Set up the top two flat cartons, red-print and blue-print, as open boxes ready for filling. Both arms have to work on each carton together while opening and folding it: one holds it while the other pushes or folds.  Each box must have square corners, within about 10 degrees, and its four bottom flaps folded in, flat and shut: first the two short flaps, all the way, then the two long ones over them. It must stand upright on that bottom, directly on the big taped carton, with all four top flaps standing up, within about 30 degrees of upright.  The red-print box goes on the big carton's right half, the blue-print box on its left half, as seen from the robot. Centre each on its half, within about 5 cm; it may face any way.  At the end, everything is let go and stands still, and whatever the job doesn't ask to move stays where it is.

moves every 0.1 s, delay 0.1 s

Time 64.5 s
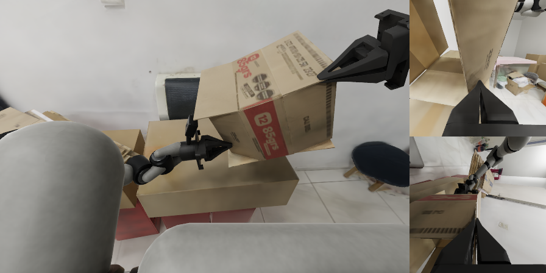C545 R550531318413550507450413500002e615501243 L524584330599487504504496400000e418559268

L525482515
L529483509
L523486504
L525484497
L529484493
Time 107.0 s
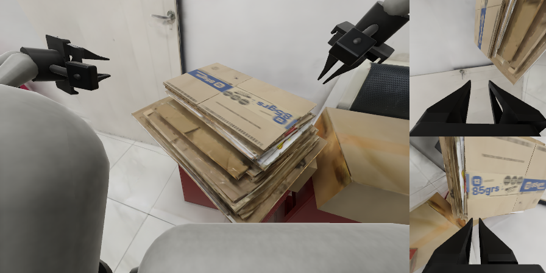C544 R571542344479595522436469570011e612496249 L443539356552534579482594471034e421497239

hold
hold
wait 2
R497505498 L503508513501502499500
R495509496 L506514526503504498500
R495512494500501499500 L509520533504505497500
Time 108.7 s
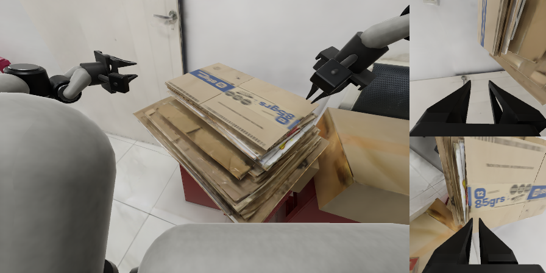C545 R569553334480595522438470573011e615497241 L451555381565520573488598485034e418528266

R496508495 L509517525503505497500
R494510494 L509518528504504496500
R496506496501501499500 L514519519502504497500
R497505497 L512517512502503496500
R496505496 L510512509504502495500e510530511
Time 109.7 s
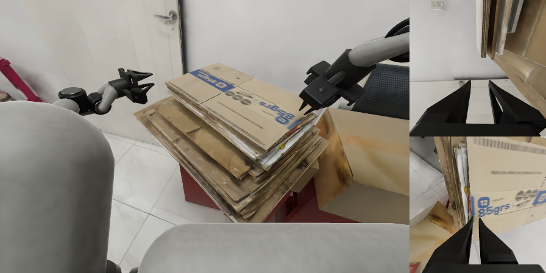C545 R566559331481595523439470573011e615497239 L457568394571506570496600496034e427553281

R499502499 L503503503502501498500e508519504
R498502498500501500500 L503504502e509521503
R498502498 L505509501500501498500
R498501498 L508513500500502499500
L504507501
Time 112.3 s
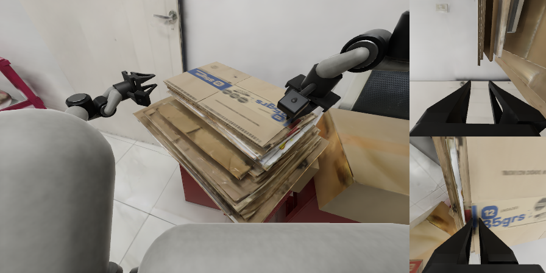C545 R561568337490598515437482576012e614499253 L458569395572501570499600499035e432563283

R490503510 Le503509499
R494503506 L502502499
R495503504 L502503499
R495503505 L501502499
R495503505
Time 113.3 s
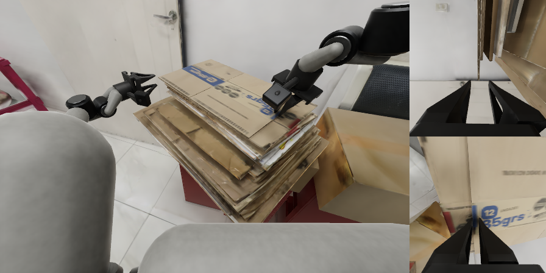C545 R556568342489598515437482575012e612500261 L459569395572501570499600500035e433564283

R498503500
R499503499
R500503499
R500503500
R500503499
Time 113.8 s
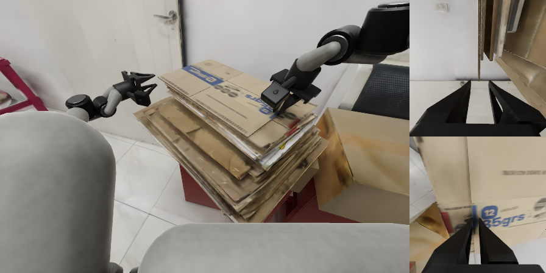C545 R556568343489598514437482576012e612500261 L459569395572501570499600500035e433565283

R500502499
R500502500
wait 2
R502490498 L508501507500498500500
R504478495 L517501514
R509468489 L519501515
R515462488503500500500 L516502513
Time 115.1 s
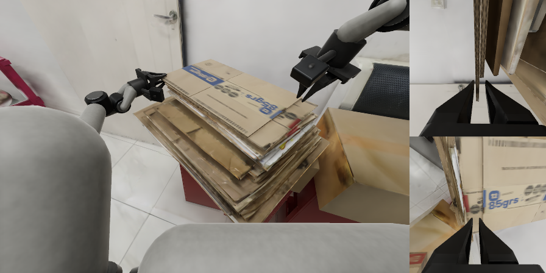C545 R568549336486597519443477579016e614496245 L470570403571501571499600499016e440565289

R531475500508507503523 L501499504500499499479
R531476501508507504514 L499501502500499500491
R533475503509508504500 L498504502
R532475503509508504500 L499503502
R529476503509507504500 L498503502
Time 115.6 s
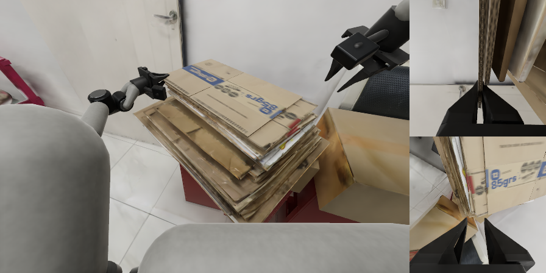C545 R582541336484595528453467582034e614496235 L470568404571500571500600500004e441564290

R518482502507505503500 L498504501
R514485501506504502500 L498503501
R514485501506503502500 L499502501
R515485501506503502500
R514485501505503501500 L499502500
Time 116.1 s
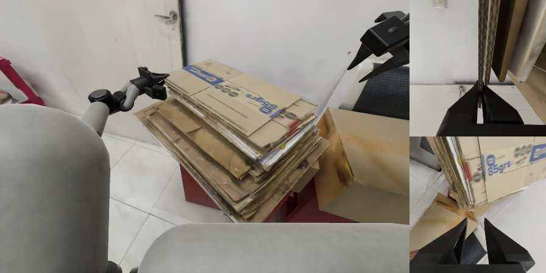C545 R590536337483592536461460583034e614496230 L470568404571500571500600500004e441564290

R509488501504502501500
R507488501504502501500
R506490501504502501500
R505490501504501501500
R506490501504501501500
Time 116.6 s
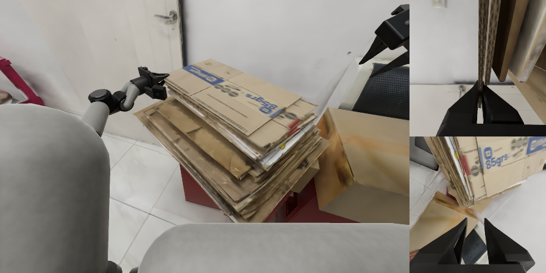C545 R593534338483590539464457583034e614496229 L470568404570500571500600500004e441564290

R506490500504501501500
R505490500504501501500
R504491500503501500500
R502492501
R501492500
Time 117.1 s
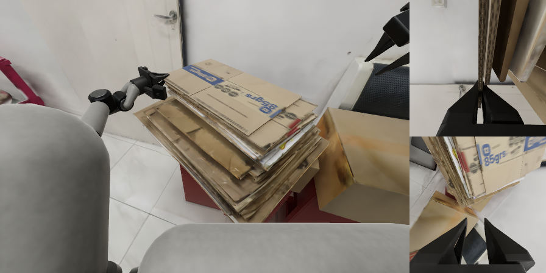C545 R595533338482590541465456583034e614496228 L470568404570500571500600500004e441564290

R501493500
R501493500
R501494500
R501495500
R501498500
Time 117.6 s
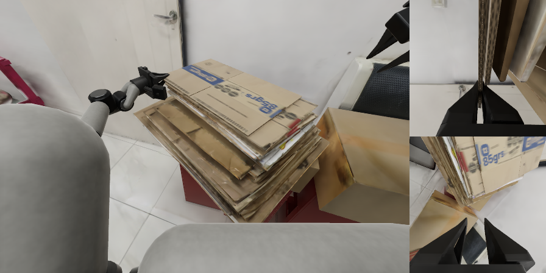C545 R595532338483589542465455582034e614496227 L470568404570500571500600500004e440564290

hold
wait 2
L501484500499501501497
L501468500498501502497
L500458499498499504497
L500449499499498503497
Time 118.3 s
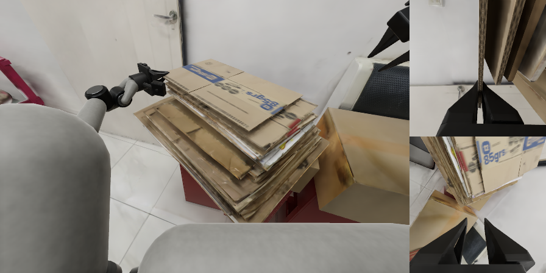C545 R595531338483589542465454582034e614496227 L470562404570506571497600495004e437562288

L501452494496495504497
L502457491493492505497
L504465487491491505497
L503475488490490505497e477479480
L503483487490489505497e480479482
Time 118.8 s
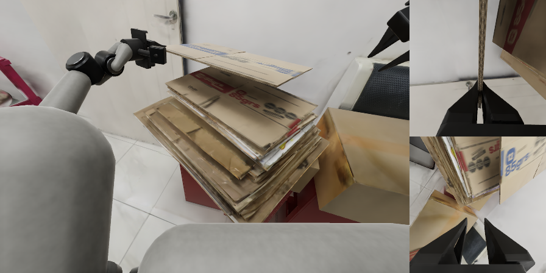C545 R595531338483589543465454582034e614496227 L471541401559520579491598482004e427555281

L502483487490488506497
L505480486491489505497
L505479487492489505497
L505477487492489505497
L506477486492490504497
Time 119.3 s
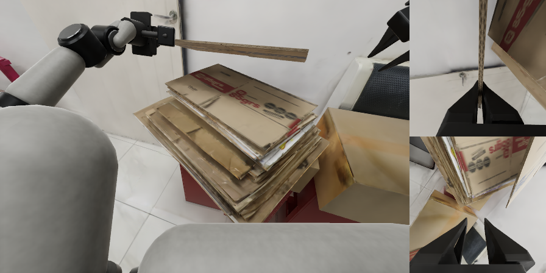C545 R595531338483589543465454582034e614496227 L472535395538541583488591461004e421545276

L507477486492490504497
L507477487492489505497
L507476487492489505497
L506473487493489505497
L507472487493489505497
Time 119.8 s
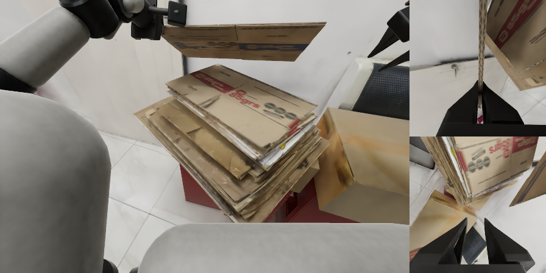C545 R595531338483589543465454582034e614496227 L473528389517559579491581442004e423533278

L510473486493490505497
L508472487493490505497
L505472489493489505497
L505472489493488504497
L507472488493489504497
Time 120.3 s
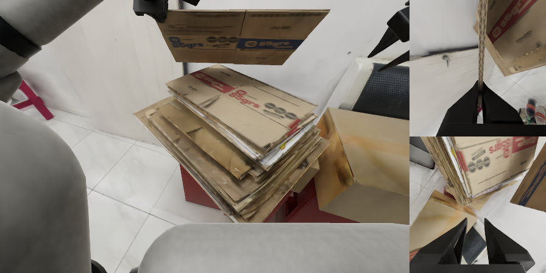C545 R595531338483589543465454582034e614496227 L475519382496573568497568427004e429519282

L506478493498494503497e514469498
L504486499e506482496
L501493501
L497496501
L497497502
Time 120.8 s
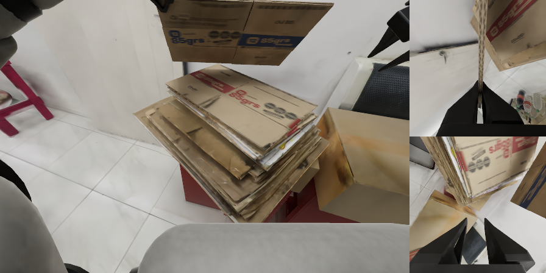C545 R595531338483589543465454582034e614496227 L478515380491575565498566424004e434510283

L498497502
L499498501
hold
hold
hold
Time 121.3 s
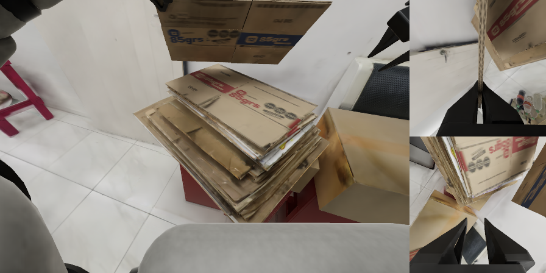C545 R595531338483589543465454582034e614496227 L477514381490574566499566425004e434510283

hold
B500496496
B501491493
B502486490
B503483490
B503481489
B503481488
B503481488
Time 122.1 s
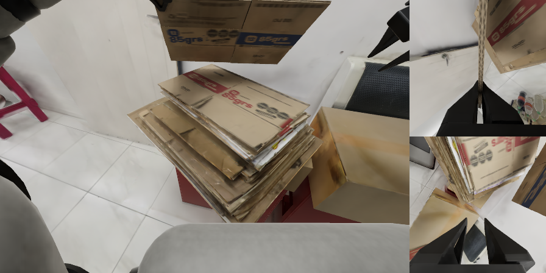C545 R591533340483589543466454582034e608498229 L473516384491574566499566425004e429512286

B503480488
B503480489
B503480489
B503480489
B503481489
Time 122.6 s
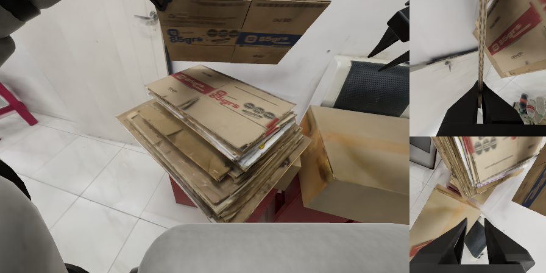C545 R595534341483589543466454582034e613499230 L477517385491574566499566425004e433513287

B503481488
B503481488
B503481488
B503480489
B503480489
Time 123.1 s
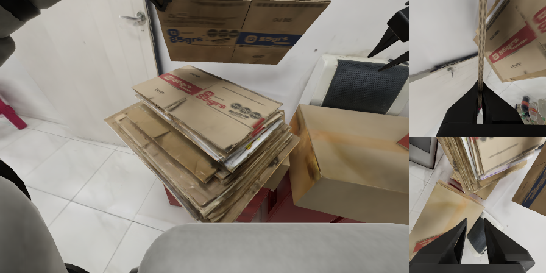C545 R594534339483589543466454582034e611499228 L476517383491574566498566425004e431513285

B503480489
B503481489
B503481489
B503481488
B503481488
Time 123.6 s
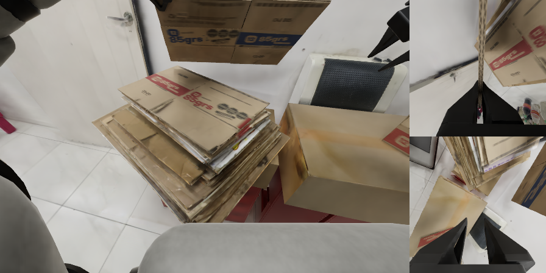C544 R598530340483589543466454582034e615494229 L480513384491574566499566425004e436509286

B503480488
B503480489
B503480489
B503481489
B503481488
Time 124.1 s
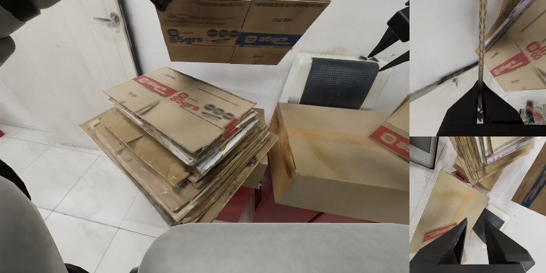C545 R591539337483589543466454582034e608504227 L473522381491574566499566425004e428518283

B504481488
B504481488
B504480489
B503480489
B503480489
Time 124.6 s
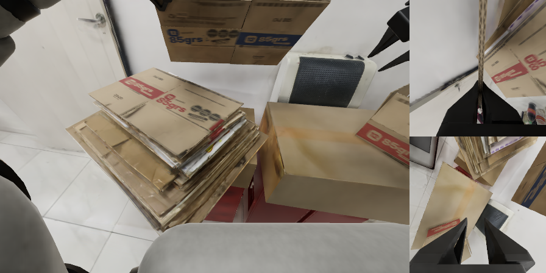C545 R592534341483589543466454582034e609499230 L474517385491574566499566425004e429513287

B503481489
B503481489
B503481488
B503481488
B503480488
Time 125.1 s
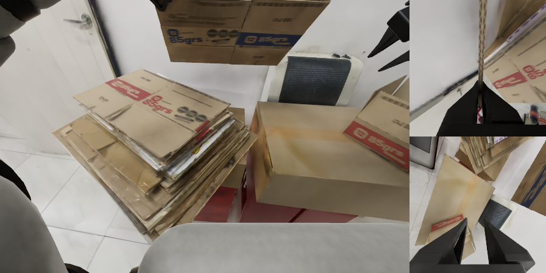C545 R593536340483589543466454582034e610500229 L475518384491574566498566425004e430514287

B503480489
B503480489
B503481489
B504481488
B504481488
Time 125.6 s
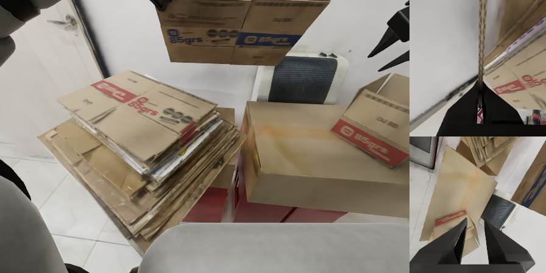C545 R591537342482589542464454581034e611502231 L472520383489574566501566425004e430516284

B504481488
B503480489
B503480489
B503480489
B503481489
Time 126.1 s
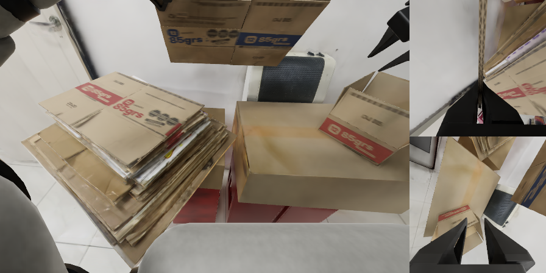C545 R593535339483589543466454582034e610499228 L475517383491574566499566425004e430513285

B503481488
B503481488
B503481488
B504481489
B504481489
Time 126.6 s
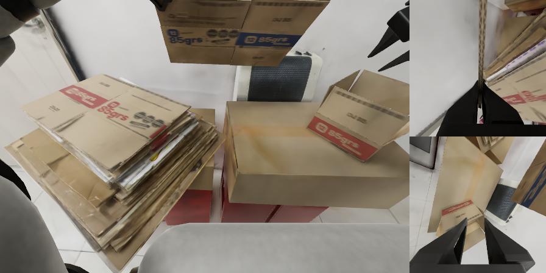C545 R593537340483589543467454582034e610501229 L475519385491574566498566425004e430515287

B504481489
B503480489
B503480488
B503480488
B503480489
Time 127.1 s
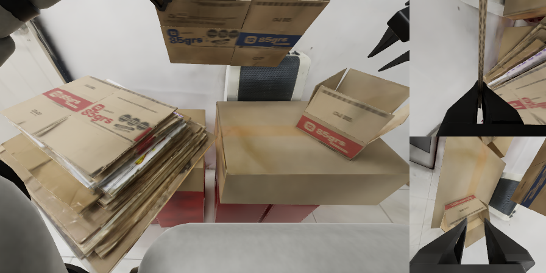C545 R592530341483589543466454582034e610495230 L474513384491574566499566425004e430509286

B503481489
B503481489
B504481489
B504481489
B504481488
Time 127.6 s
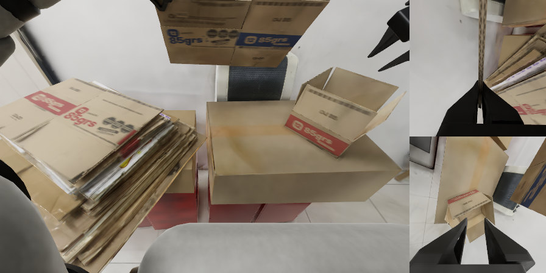C545 R591534342483589543466454582034e609498231 L473517385491574566499566425004e429513287

B503481488
B503481488
B503481489
B503480489
B504480489
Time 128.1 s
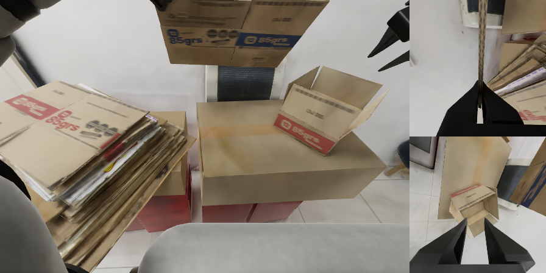C545 R592536337484589543467454583034e607501226 L474519383492574566497566425004e428515286

B504480488
B504481488
B503481488
B503481489
B503481489
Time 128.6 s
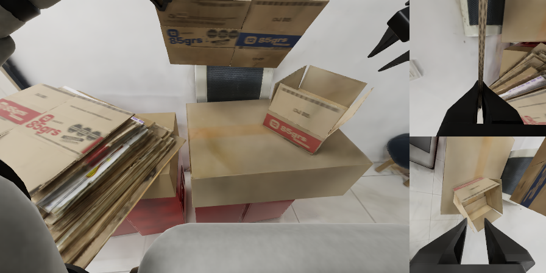C544 R591535340483589543465454582034e609500229 L472518382490574566499566425004e428514284

B503486492
B502490496
B502495498
hold
hold
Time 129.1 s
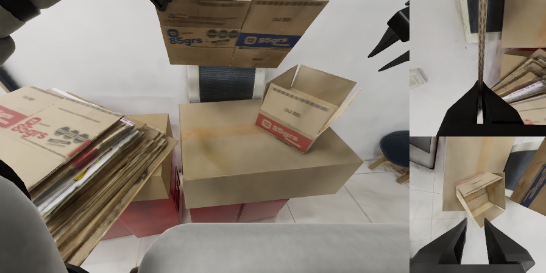C545 R592534339484589543467454582034e608499228 L474517384492574566498566425004e429513287

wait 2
R499498500e500498500 Le500499500
R500495500e500495500 Le499497500
R500492500e500492500 Le498496500
R500493499e500490500 Le498494500
R500492499e500489500 Le498494500
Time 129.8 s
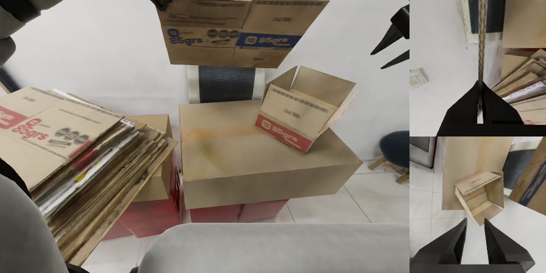C545 R593532339484588544468453582034e608498228 L474517384492574567498567426004e428513287

R498492499e501489500 Le498493500
R498491500e501489501 Le498494500
R499492500e501488501 Le498494500
R499494499e500489500 Le498494500
R498493499e500489500 Le498494500
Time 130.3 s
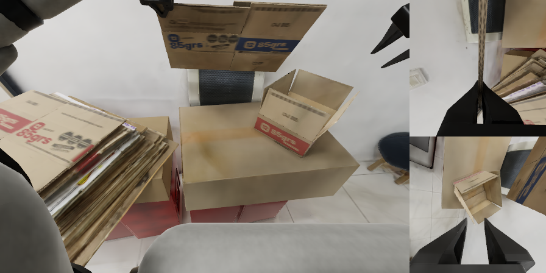C545 R592531340483588544466453582034e609497228 L473520382491574566499567425004e428513284

R498492499e500489500 Le498494500
R499492499e500489500 Le498494500
R498492499e501489500 Le498494501
R498492499e501488500 Le498494501
R499493499e501489501 Le498494501
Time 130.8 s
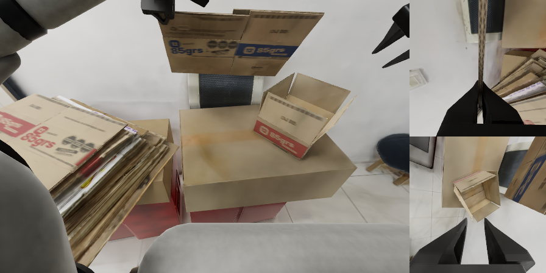C545 R589532338483588544466453581034e606498226 L471525381491574567499567426004e425516282

R499495499e501488501 Le498494501
R499493499e500489500 Le498494500
R498493499e500489500 Le498494500
R499493499e500489500 Le498495500
R499492499e500489500 Le498495501
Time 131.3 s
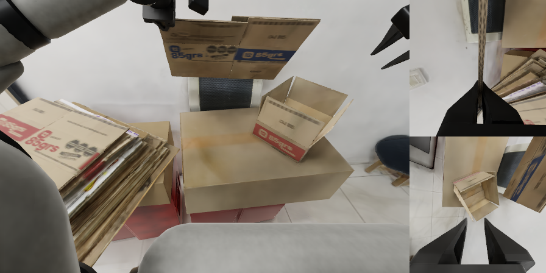C545 R592532341483588544466453582034e609498231 L473528384491574567499567426004e426517286

R499492500e501489500 Le498495501
R499491500e501489501 Le498494500
R499493500e501489501 Le498494500
R499495499e500489501 Le498494500
R498494499e500489500 Le498495501
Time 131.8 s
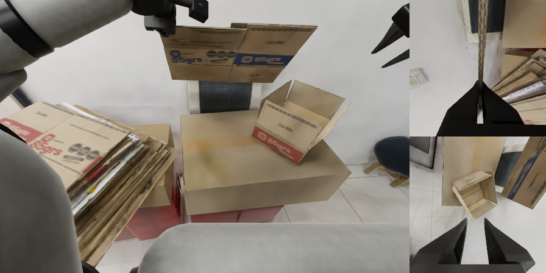C545 R591529342484588544467453582034e606495231 L472528387491574567498567426004e424516289

R498491499e500488500 Le498494501
R498489500e501489500 Le498494501
R499491499e501488500 Le499494501
R499494499e501489500 Le499495501
R499495499e500489501 Le499494501
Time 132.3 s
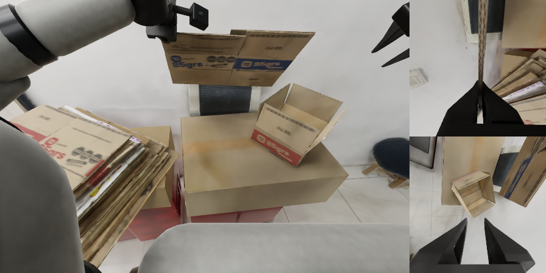C544 R595530338483588544466453581034e612496226 L476534380491574566499567426004e428519282

R499493499e500489500 Le499495500
R499492499e500489500 Le499495501
R500491500e500489500 Le499495501
R499492500e501489501 Le499494501
R499492500e501489501 Le499495500
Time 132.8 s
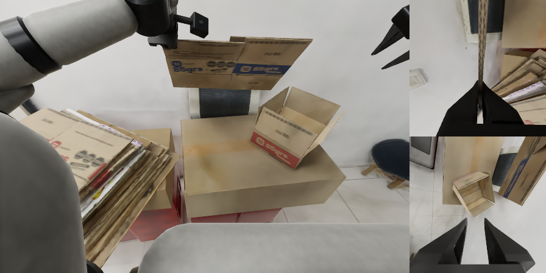C545 R593534343483588544466453581034e611500231 L473542385490574567500567426004e426525286

R499492499e501489501 Le499494501
R498494499e500489500 Le499495501
R498493499e500489500 Le499495501
R498492499e500489500 Le499495501
R499491500e501488500 Le499494501
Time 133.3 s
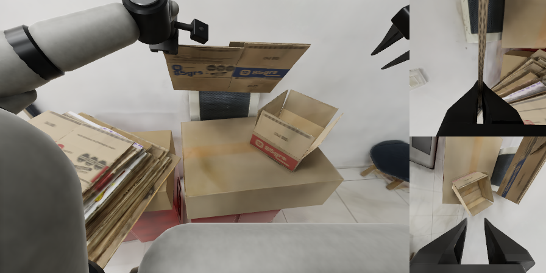C545 R591532341483588544466453581034e608498230 L472544384491574566500567425004e424524285

R499492500e501489501 Le499495501
R500493499e501488501 Le499494501
R499494499e500489500 Le499495501
R499493499e500489500 Le499495501
R498492499e500490500 Le499495501
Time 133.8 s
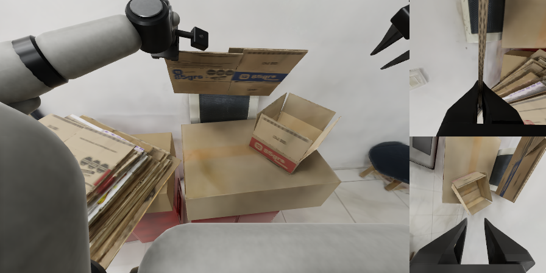C544 R593532340484588544467453582034e609498229 L475547385492574567498567426004e425526287

R499491500e500489500 Le499495501
R499492500e500489500 Le499495501
R499492500e501489501 Le499495501
R499491500e501489500 Le499495501
R500492499e501489500 Le499495501
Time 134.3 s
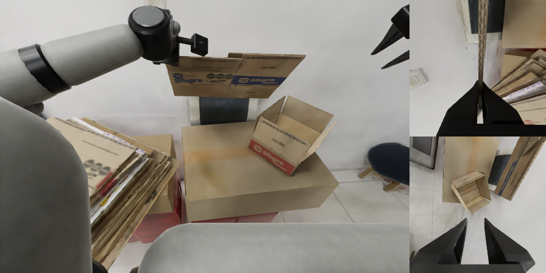C546 R591532339484588544467453582034e608499227 L473552383491574567498567426004e423529285

R499494499e500489500 Le499495501
R499493499e500489500 Le499495501
R498492499e500489500 Le499495501
R499492499e501489500 Le500495501
R499492500e501489501 Le500496501
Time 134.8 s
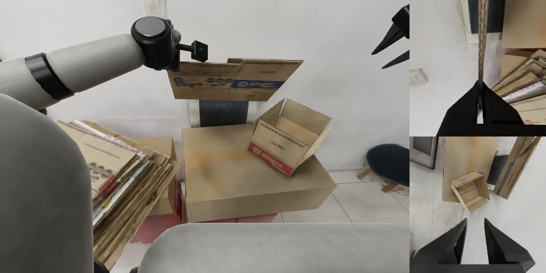C545 R594531339483588544466453582034e611497227 L475554382491574567499567426004e425529284

R499493500e501488501 Le500495501
R499494499e500489500 Le500495501
R499493499e500489500 Le500495501
R499492499e500489500 Le500495501
R499491499e500489500 Le500495501
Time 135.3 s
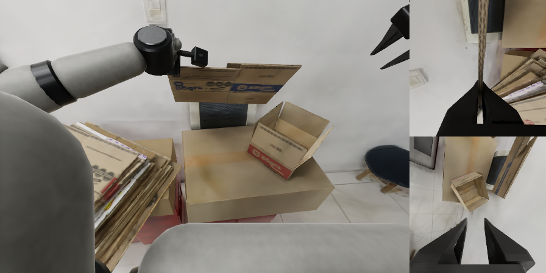C545 R590532340483588544466453582034e607498229 L471558384491574567499567426004e421531286

R499491500e501489500 Le500496501
R498492499e501488500 Le500495501
R499494499e501489500 Le500496501
R498495499e500489501 Le500495500
R500492500e500489500 Le500495500
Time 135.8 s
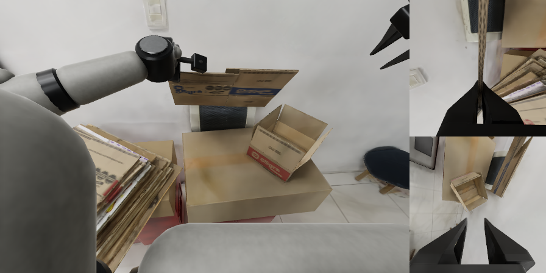C545 R589530342483588543466453581034e607496231 L470560384490574567500567426004e421531285

R499492499e500489500 Le500495500
R499490500e501489500 Le500496501
R499491499e501488500 Le500496501
R498494499e501489501 Le500496501
R498495498e500489501 Le500495501
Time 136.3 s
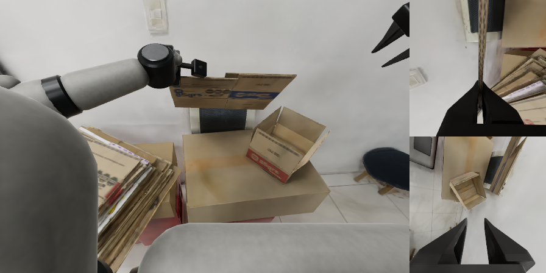C545 R588532338484588544467453582034e604499227 L469566382491574567499567426004e419535284

R499494499e500490500 Le500496500
R499496500e500493501 Le500497500
R499498500e500496500 Le500499500
Re501497500 L499502500e500500500
R498501499e501497500 L499502500e500500500
